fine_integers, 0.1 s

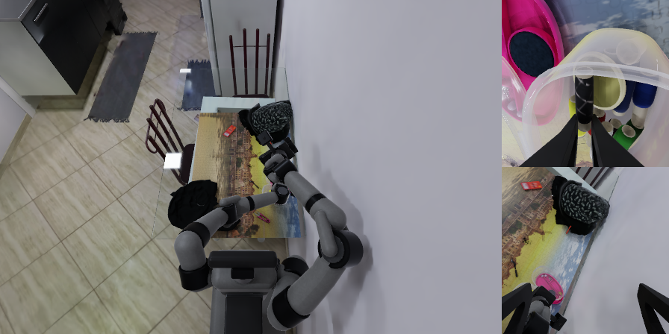R 454 -112 484, 80 0 -60, 37 -79 49, 89. L 473 -147 36, 23 6 -97, -96 20 -21, 11. Camera -142 -22 1352, 51 1 -86, 2 -100 0
45364,-11237,48359,24403,8316,12278,8895,47294,-14674,3639,-18613,22538,-1492,1087

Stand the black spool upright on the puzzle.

45363,-11241,48350,24434,8299,12264,8895,47237,-14499,6261,-18400,22552,-1549,726
